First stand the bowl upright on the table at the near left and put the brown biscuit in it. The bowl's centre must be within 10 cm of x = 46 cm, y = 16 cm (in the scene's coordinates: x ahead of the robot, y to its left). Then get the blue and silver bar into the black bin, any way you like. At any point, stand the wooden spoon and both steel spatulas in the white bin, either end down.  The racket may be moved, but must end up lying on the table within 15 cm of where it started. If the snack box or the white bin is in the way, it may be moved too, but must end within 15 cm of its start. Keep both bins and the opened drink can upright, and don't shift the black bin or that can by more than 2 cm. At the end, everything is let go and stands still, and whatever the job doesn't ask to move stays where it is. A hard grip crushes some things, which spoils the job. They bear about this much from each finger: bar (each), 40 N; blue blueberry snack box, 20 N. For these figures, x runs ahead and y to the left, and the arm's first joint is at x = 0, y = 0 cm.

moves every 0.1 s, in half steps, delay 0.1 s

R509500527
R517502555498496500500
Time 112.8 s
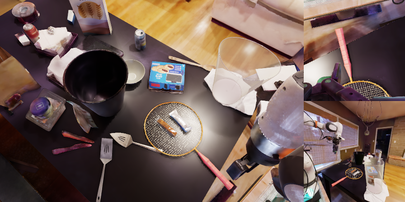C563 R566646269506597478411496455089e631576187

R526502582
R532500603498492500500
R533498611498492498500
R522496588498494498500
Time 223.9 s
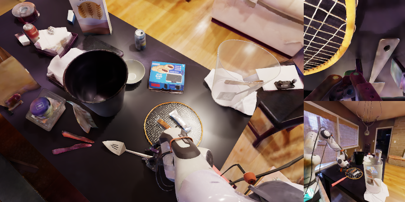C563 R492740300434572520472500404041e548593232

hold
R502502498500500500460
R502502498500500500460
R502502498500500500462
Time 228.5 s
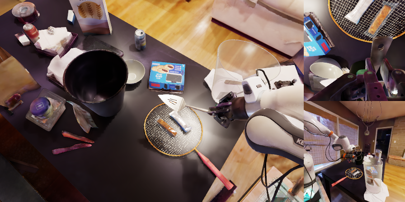C563 R557669326454584529461510408015e623568208

R583354568494510476490
R566378560498510482490
R568374564498510480490
R577376565494512478490
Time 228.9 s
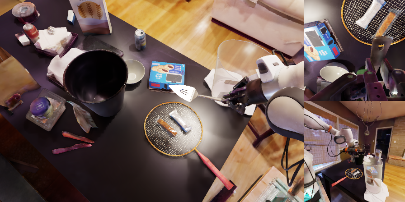C563 R566655332462589525461509408015e620569204

R591364574491512473490
R575388569496512478490
R582394579494512474490
R592398584489512471490
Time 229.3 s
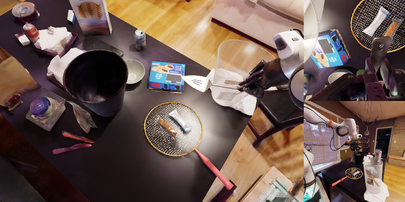C563 R576642336470593521460508409015e618568206

R599402587489512471490
R599404591489514473490
R597414589489514473490
R575430573494512478490
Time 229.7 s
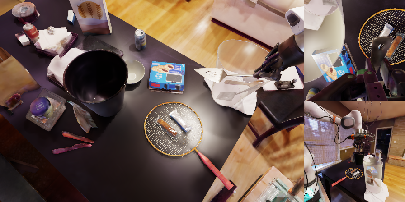C563 R588632344481597514459505409015e614567214

R575434573494512478490
R579434573494512476490
R592430576492512475490
R579436567494510478490
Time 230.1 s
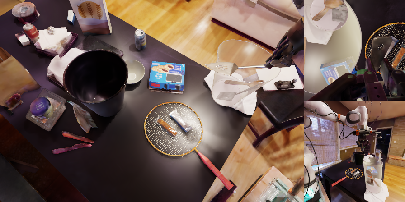C563 R596628350490599508457503410015e611567225

R581440571494510478490
R587442574494508476490
R598440579491508473490
R581446569494506476490
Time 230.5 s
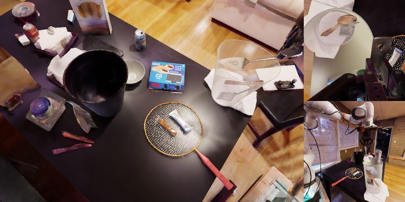C563 R606624356498600501455500411015e608568236

R569474572494506474490
R561504573493506473490
R559520573493504469490
R544538566495504472490
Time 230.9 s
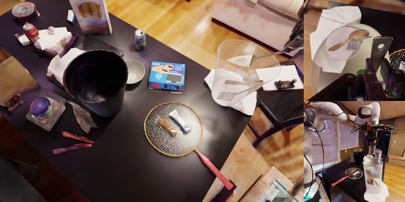C563 R613626363508600494454498411015e605572248

R529546555498502474490
R517550549500502478490
R514524541506502481490
R510526541508504481490
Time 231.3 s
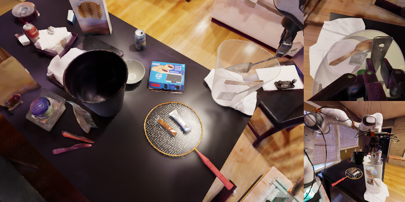C563 R614639367517598487455496411015e602576257

R510534537510504481490
R508548537508504481490
R511532533510504483490
R511538533510504483490
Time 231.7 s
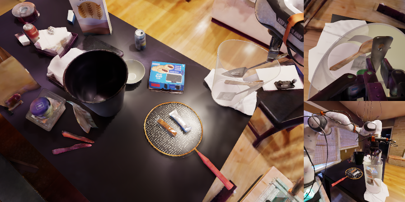C563 R612649370523596485456496410015e600578260

R511542535510502481490
R509540533510502481490
R507550535512500481490
R507556535512498479490
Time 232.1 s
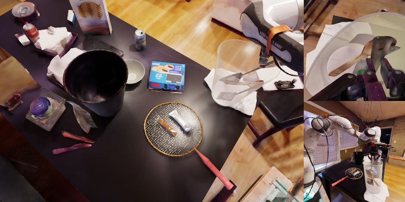C563 R611660371528595484457497410015e597580263

R511536533512498483490
R509538533512498481490
R509538535514498481490
R511526533514498483490e499508510
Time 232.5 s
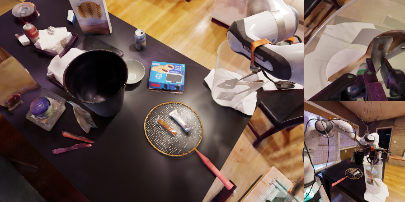C563 R610671372535592484460500408015e594583266

R509524533513498485490e499508510
R507520533513498487490
R507516535515500489490
R509510535515500491490
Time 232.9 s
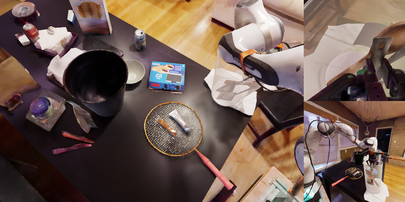C563 R609679373541590485463502407015e592585268

R509502535515500491490
R507496533513500493490
R507492533513500493490
R505492534513500493490
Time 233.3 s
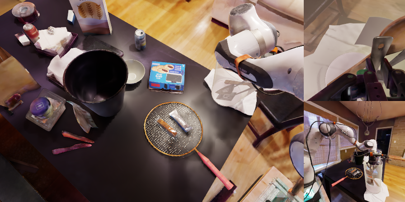C563 R609684373544589485464503407015e591586269

R505492534515500493490
R505492534515500493490
R505490532515502493490
R505484532514502495490
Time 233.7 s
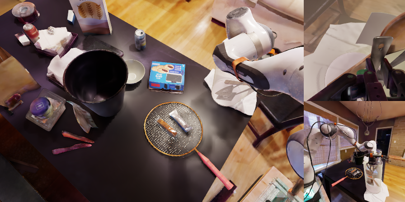C563 R609687374545588486465503406015e591587270

R505478532514502495490
R507474533514502495519
R507472533514502497519
R507472533514502497519
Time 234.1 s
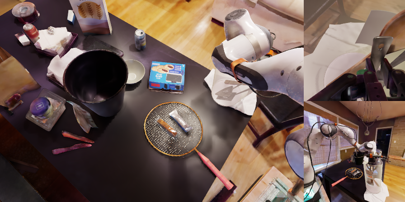C563 R609688373546588486465503406019e590587271

R507472533514502497511
R505476528512502497500
R504482518508502499500
R503490510
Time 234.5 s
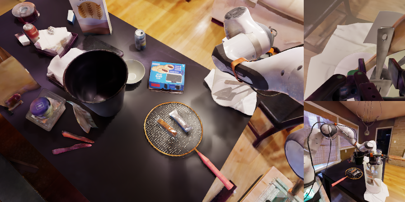C563 R609685377548587490465508407034e590587271

R502496502
hold
hold
hold
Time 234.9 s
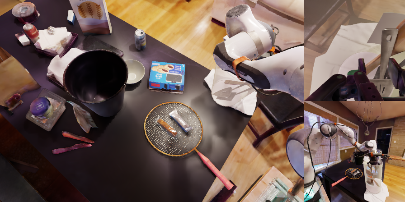C563 R610684378547588491464510407034e591587271

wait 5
R496472498
R490444501498504500500
R482400504494508503500
R474366506492510503500
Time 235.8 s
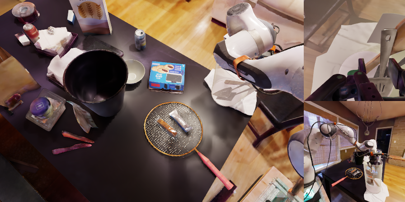C563 R610681378547588491463510408034e591587270

R461350512492508505500
R447350515491506509500
R418374524495494515500
R391396533498484518500
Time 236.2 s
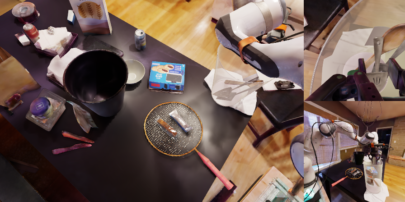C563 R606659379546588488459509409034e591586269

R381434535502476518500
R383462533502472518500
R388480531502470516500
R418494526499476512500
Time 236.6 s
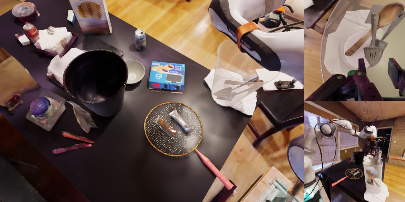C563 R590646383539592496467510406034e590586269

R418502530501476514500
R413510532504474516500
R399512536506470518500
R416512528503476514500
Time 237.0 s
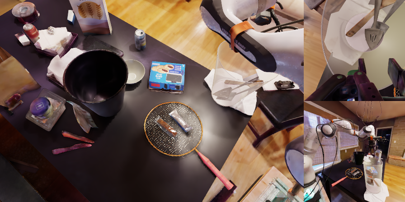C563 R579644385534594502477511403034e588586269

R416524524503474514500
R414536526502472516500
R406546527502470518500
R425542519499476514500
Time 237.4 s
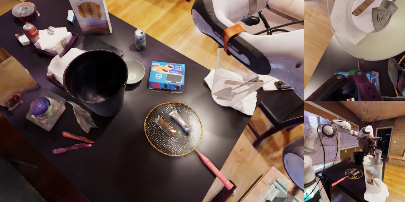C563 R567646389527596509488513402034e586587268

R429552517499476514500
R427560515499474514500
R419570516500472516500
R435560510497478512500
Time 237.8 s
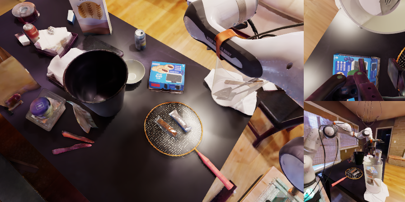C563 R557652391520597514497515401034e585588269

R435562510497478512506
R431566513497476514506
R423572515500474516505
R439562512499478514500
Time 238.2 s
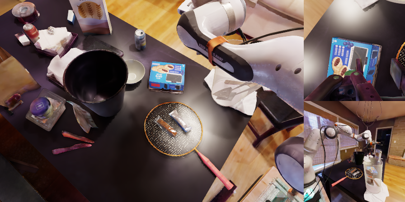C563 R548660392514598516506515401040e584589270

R439564512499478514500
R435566510498478516500
R425572511498474518500
R441560512497480514500
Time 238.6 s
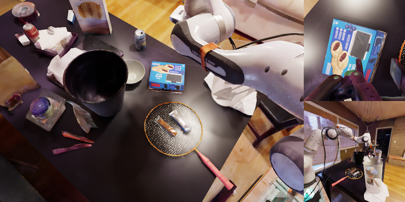C563 R539668394506598518515517403040e583591272

R439564512499478514500
R435566512500478516500
R425572511500474520500
R441560510500480516500
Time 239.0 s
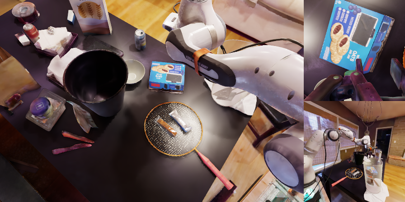C563 R530676395499598519523519404040e581594274

R441564510500480516500
R434566508502478516500
R424572507502476520500
R440562506500480516500
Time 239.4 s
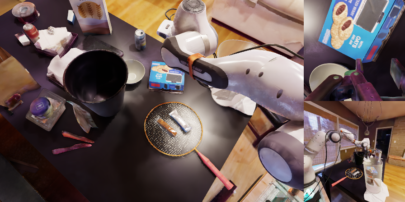C563 R521683395490598520530522407040e580597277

R440564506500480516500
R436566508502478518500
R426570507502476520500
R440560508502480516500
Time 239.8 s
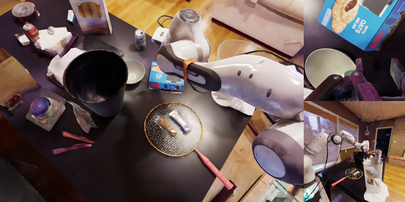C563 R512691395482596520537525410040e579601279

R438564508502480518500
R433566510502480520500
R425570511504478520500
R439560512502482516500
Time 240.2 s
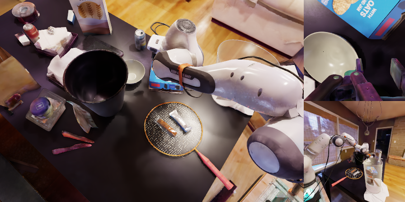C563 R504699394473594519543529414040e578606282

R441558514502484516500
R445550515502484516500
R449546517504484516500
R455544516503486514500
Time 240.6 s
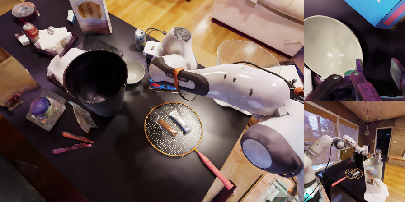C563 R496706393466592517547533418040e577611285

R461540516501488512500
R471532515501492510500
R473528515501492510500
R475526512501492508500
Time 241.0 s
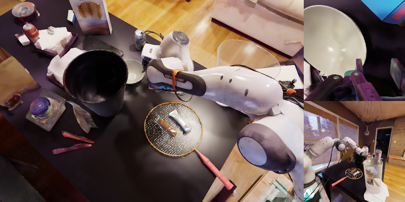C563 R492709394462591517549535420040e577615287

R475528510501492508500
R475528510501494508500
R475530510501494510500
R477530510501494508500
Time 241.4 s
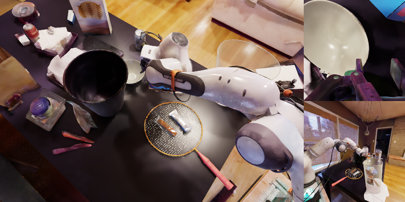C563 R490711394460590516550537422040e577617288

R483526512501494508500
R487522511501494506500
R489518511501496506500
R491516511
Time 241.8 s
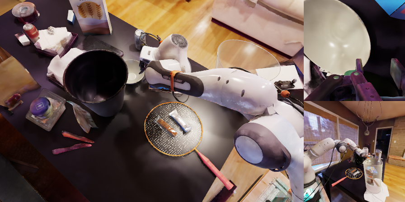C563 R488712394459590516551538422040e576619288

R491516509
R491518509
R493516509
R493514507
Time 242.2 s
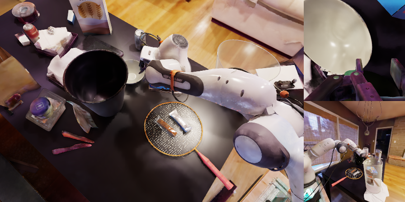C563 R488713394457589516551538423040e576620289

R494506505
R496500502
R496496498
R498496496
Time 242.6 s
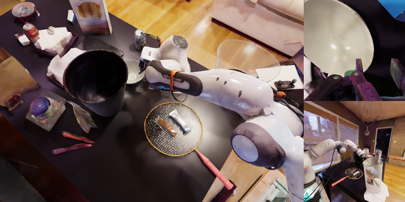C563 R487715396456588516551539423040e576622289

R500498496
R502500496
R504500498
R506500497
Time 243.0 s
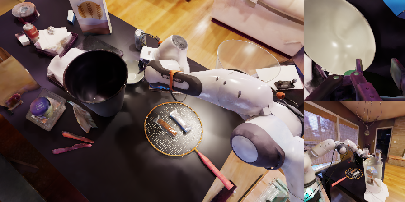C563 R487714395456588516551539423040e576622289

R506500497
R506500497
R506500497
R506500497
R504500498
R504500498
R502498496
R502498496
R502498496498500498505
R494518501
R488540503
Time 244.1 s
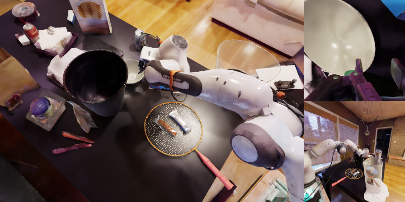C563 R487714395456588516551539423043e575623289

R479556508
R473566515
R472562521
R474554525
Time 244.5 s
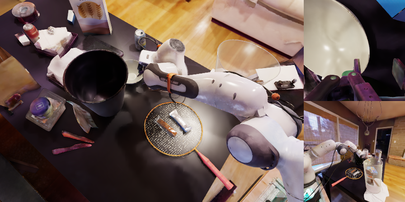C563 R486720394457589514552537423045e574626290

R476544526
R478538526
R482532524
R486524523
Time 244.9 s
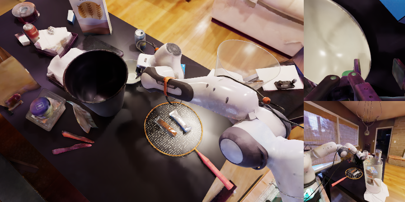C563 R483726395457589514552538423045e572633290

R488522521
R490522521
R490524519
R490528519
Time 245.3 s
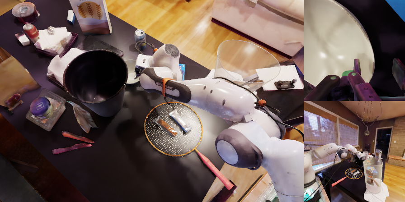C563 R481728396456589514552538423045e570637290

R492524519
R496520518
R500514518
R502512516
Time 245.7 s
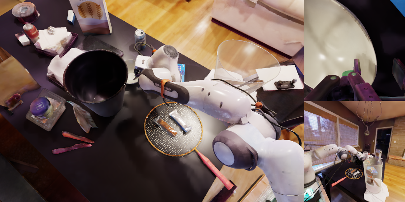C563 R480730396456589514552538423045e569640290

R502510516
R501510514502502500460
R501508514502502500460
R499502514504502500460
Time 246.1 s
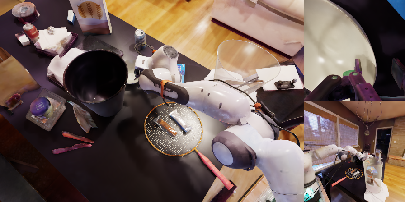C563 R480732397457589514552537423038e569642290

R497496510502502502468
R497492506502500502477
R498492502500500502487
R500496498500500500495
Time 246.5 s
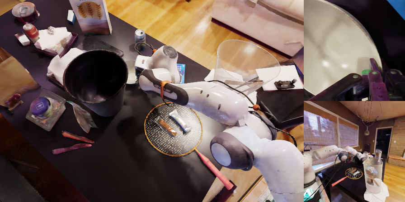C563 R480732398457589516551538423006e569644290

R500498498500500500495
R500498498500500500495
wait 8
R514470495498508498495
R525444490497514494495
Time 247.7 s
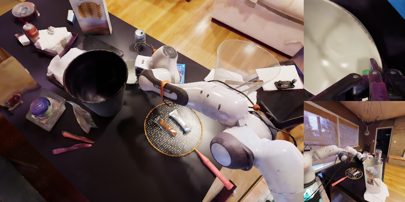C563 R480732398457589516551538423006e569643290

R546402482497526488495
R566366476496532482495
R581344466496538478495
R569378467496530482495
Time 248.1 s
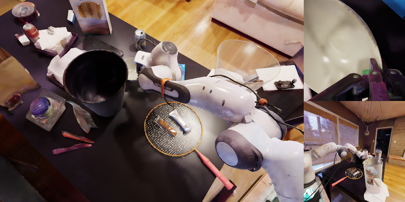C563 R483721397462591518542535416006e570632289

R576382457494532482495
R580390436494538480495
R585386418494546476495
R573398401496546478495
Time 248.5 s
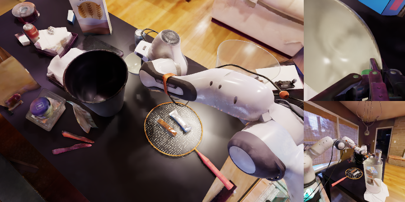C563 R490704393472593522529530409006e571612282

R560412392496542482495
R556430390499538486495
R550454417499528490495
R544470417501526492495
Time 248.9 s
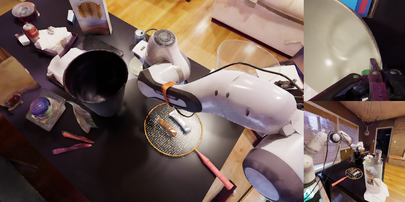C563 R495693379484596524513527405006e571597270

R538478416501526492495
R529482409503528494495
R521480428506522495495
R517482426508522497495
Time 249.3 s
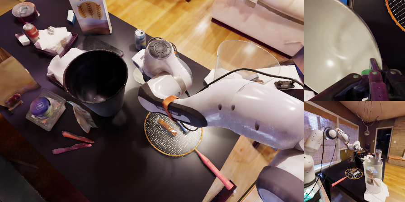C563 R498693366492597524502525403006e571589262

R515486424508522499495
R514492416508524499495
R514490432506518499495
R511492431506518499495
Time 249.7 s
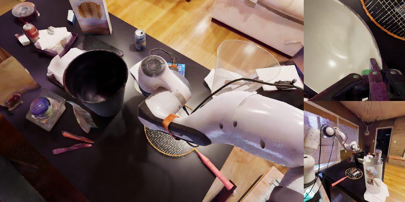C563 R497695354497596526492526404006e571584255

R511494429508520501495
R509496423508524501495
R508494437508518501495
R506496433508518503495
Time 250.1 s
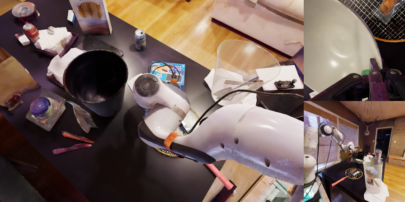C563 R497697342501596528483528405006e571581249

R506498433508520503495
R505502425508524503495
R506496439506518503495
R502498438508520503495
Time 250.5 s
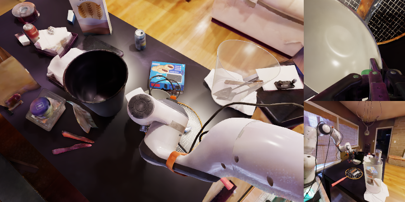C563 R496701330504595530474530408006e571579245

R502500438509520505495
R501506430511524505495
R503502443509518505495
R500504440509518505495
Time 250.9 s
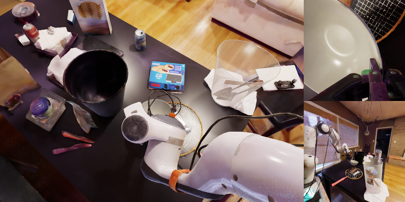C563 R495704318507594532465533412006e571578241

R498506440509520505495
R498510432509524507495
R499504446507520505495
R499506446509520505495
